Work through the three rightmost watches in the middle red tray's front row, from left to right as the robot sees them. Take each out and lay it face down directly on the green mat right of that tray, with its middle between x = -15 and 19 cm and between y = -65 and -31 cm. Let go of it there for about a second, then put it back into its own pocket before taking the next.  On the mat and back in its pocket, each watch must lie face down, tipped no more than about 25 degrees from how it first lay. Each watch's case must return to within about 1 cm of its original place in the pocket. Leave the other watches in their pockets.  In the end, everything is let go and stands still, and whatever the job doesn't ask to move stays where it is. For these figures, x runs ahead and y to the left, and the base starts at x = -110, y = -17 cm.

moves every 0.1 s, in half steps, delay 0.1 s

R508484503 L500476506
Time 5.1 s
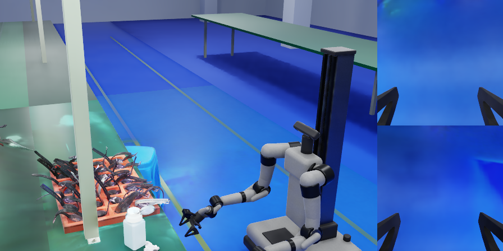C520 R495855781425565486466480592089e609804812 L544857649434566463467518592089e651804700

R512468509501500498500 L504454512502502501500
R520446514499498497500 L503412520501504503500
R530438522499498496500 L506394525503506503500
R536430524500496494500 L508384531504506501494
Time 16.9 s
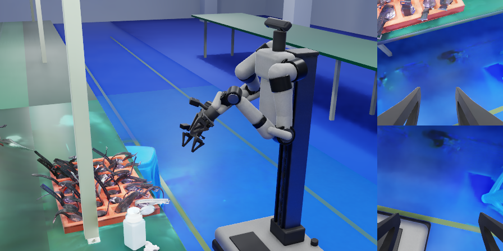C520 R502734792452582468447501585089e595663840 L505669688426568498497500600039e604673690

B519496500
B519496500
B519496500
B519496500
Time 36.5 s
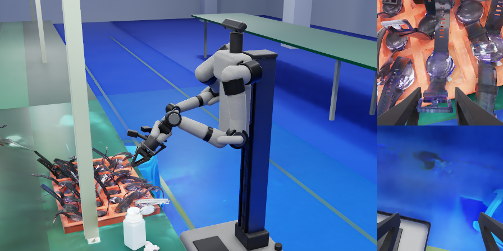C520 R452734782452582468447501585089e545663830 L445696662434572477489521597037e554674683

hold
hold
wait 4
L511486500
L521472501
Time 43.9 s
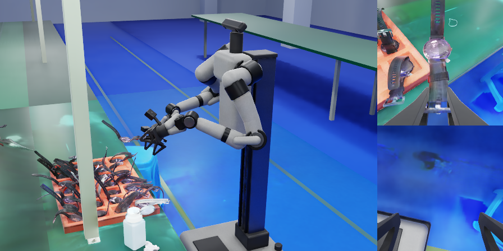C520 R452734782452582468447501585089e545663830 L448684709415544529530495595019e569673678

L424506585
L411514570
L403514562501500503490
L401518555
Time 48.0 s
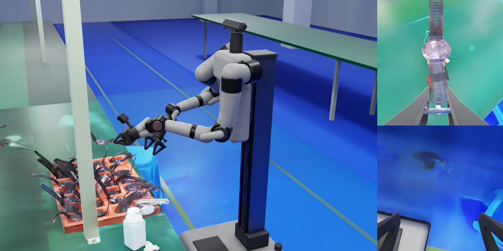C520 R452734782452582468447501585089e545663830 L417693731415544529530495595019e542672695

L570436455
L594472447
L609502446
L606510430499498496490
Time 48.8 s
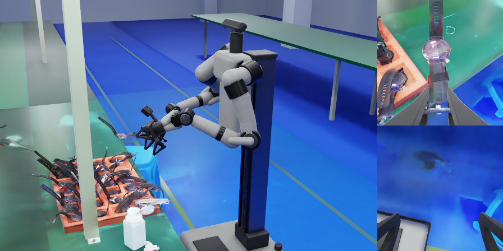C520 R452734782452582468447501585089e545663830 L447681706414543527528496596019e569674679

L553506400
L550508405
L547508406502500501490e561468463
L537530428e550468467
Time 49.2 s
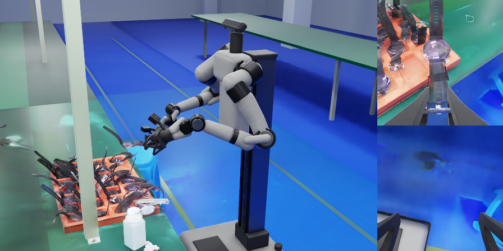C520 R452734782452582468447501585089e545663830 L458682680414544526527495596019e583670673

L526550448501504498490
L515560476501504496490
L506548489
L500530500
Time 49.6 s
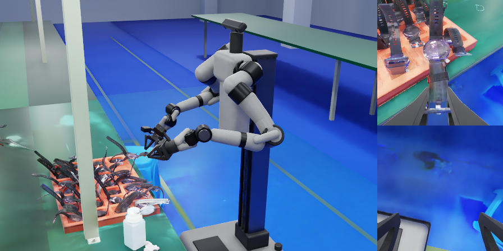C520 R452734782452582468447501585089e545663830 L461691673414544527528495596019e588667669

L498520499500504500490
L499514497e499488485
L501510498e500486483
L498502499
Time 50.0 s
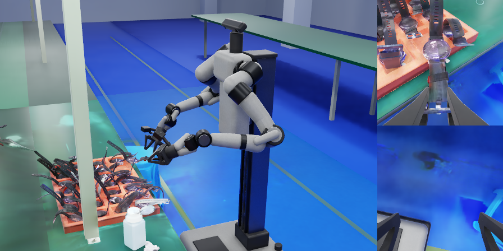C520 R452734782452582468447501585089e545663830 L461696673415545529530495595019e588666669

L496498499
hold
hold
L498496499
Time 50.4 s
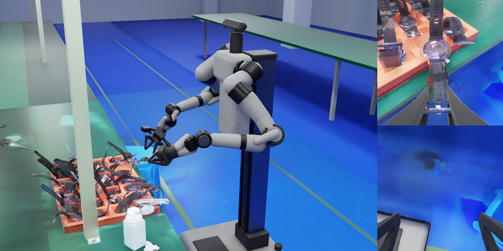C520 R452734782452582468447501585089e545663830 L461696673415545529530495595019e588666668

L498496499
hold
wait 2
L491504514500496500490
L482514525500492500490
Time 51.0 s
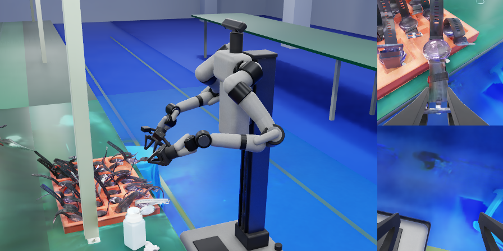C520 R452734782452582468447501585089e545663830 L461696674415545528529495595019e588666668

L466510524507484498490
L452502510514474497490
L447492500506480500490
L453494495497488503490e456506505
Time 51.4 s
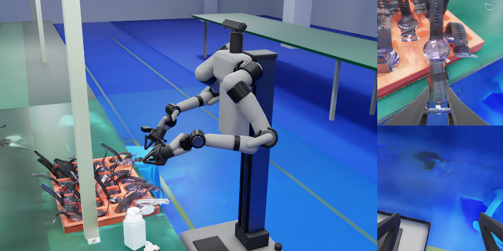C520 R452734782452582468447501585089e545663830 L452698679412543521517488598019e581670672

L468496484489496502490e468494488
L477494481489500502490
L487496484491502501490
L490498492
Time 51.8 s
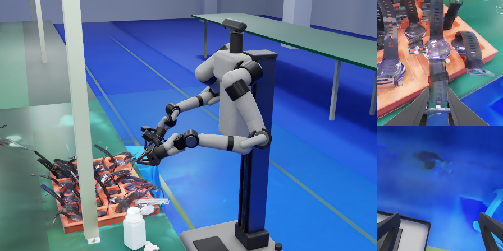C520 R452734782452582468447501585089e545663830 L448698675412544516515495599019e576670672

L494498498
hold
hold
hold
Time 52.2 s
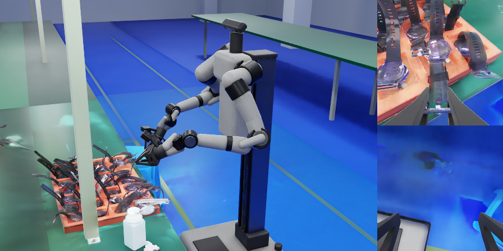C520 R452734782452582468447501585089e545663830 L447698675412545516516495599019e575670671

L496508499
L495518496
L497520501
L498514506
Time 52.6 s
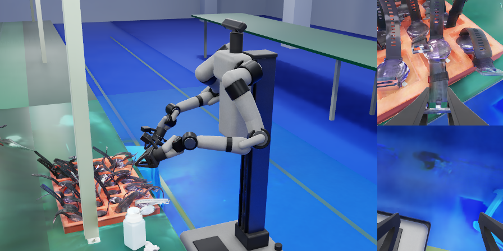C520 R452734782452582468447501585089e545663830 L447701674412545516516496599019e575670671

L497506508
L499506504
hold
hold
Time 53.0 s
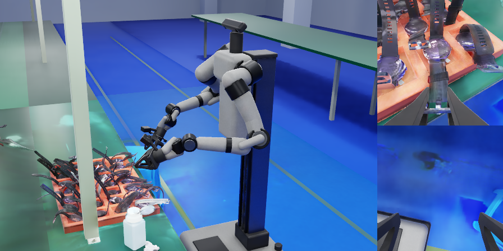C520 R452734782452582468447501585089e545663830 L447702675412544516516496599019e575670672

L499500502500500500520
L499500502500500500520
L499500502500500500518
hold
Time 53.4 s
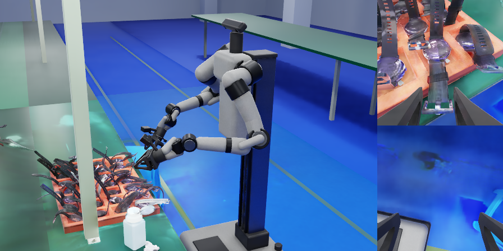C520 R452734782452582468447501585089e545663830 L446702675412544516516496599036e575671672

hold
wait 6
L511482500
L522466497
L530438507499498496500
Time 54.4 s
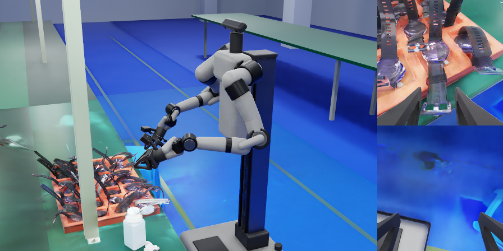C520 R452734782452582468447501585089e545663830 L447698676411543517517496599037e575670672

L535434515497496486500
L508448543494496481500
L480472554491494478500
L471482551492496482500
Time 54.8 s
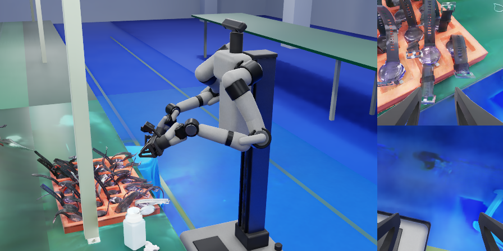C520 R452734782452582468446501584089e545663830 L450691683418555513513497599037e573670671

L472476530491496488500
L483488513493496491500
L489492513496496494500
L494496504498496495500e483510524
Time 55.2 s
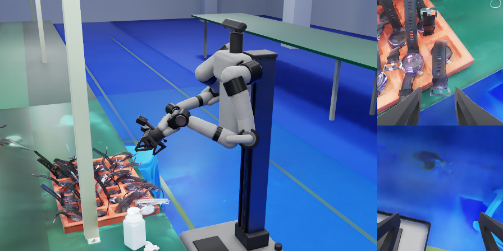C520 R452734782452582468447501585089e545663830 L446688688421560509512500599037e564671674

L497498503e488510526
L499498504
L503500503
L506502500
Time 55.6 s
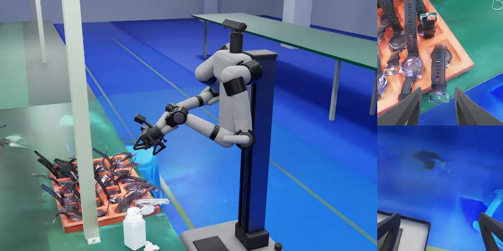C520 R452734782452582468447501585089e545663830 L445687689421561508510501599037e561672677

L505502498
L505502498
L504502499
hold
hold
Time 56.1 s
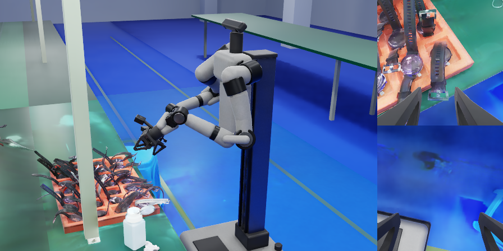C520 R452734782452582468447501585089e545663830 L445688689422562508510501599037e561672677

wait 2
L492512499
L483528500
L474542501
L471542504
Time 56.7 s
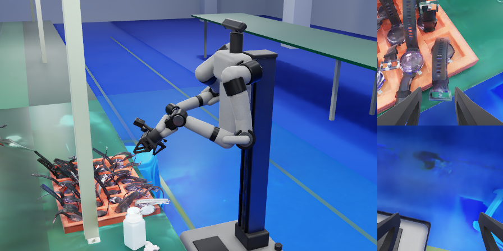C520 R452734782452582468447501585089e545663830 L444693689422563507510501600037e561672677

L473526503e486506520
L480518501e489508524
L485508505
L492512504
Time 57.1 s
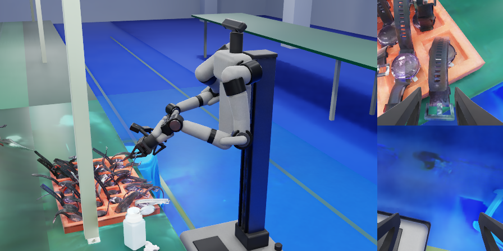C520 R452734782452582468447501585089e545663830 L440698689422562507510502599037e559673680

L495506502500500500464
L495500502499500502464
L496498501499500502477
L496498501500500500481
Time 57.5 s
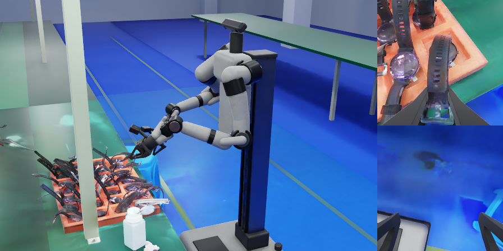C520 R452734782452582468447501585089e545663830 L440699689422562507510502599020e558673680

L496498501502500501481
L497498501502500501481
L499492502
L497480501
L497464501
L499452504
L492444510
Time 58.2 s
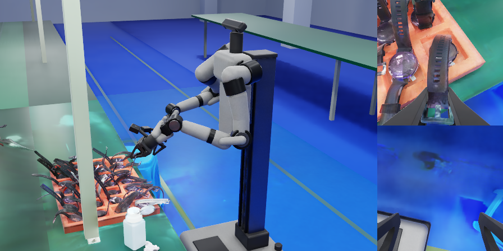C520 R452734782452582468447501585089e545663830 L440696690423563508511501599020e557673681

L491448514e481502517
L493466512e487502517
L496480505
L500494500
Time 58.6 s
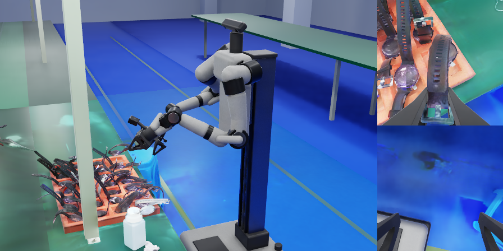C520 R452734782452582468447501585089e545663830 L438690691422562507510501600020e555673683

L500496500
L500496500
L500496500
L500496500
L500496500
L500496500
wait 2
L492498516
L485498531
L467498560500504500490
